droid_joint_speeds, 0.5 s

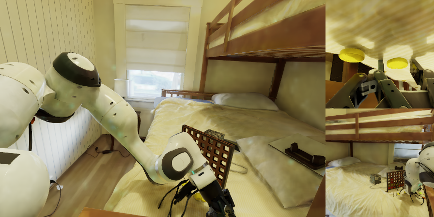R joints 45 71 -57 -125 32 161 80, 481 -313 130, -11 -70 -70, 99 -17 2, 44. Camera 30 -280 641, 83 47 -30, 51 -86 5

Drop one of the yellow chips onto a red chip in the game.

[0.00, 0.00, 0.00, 0.00, 0.00, 0.00, 0.00, 1.00]
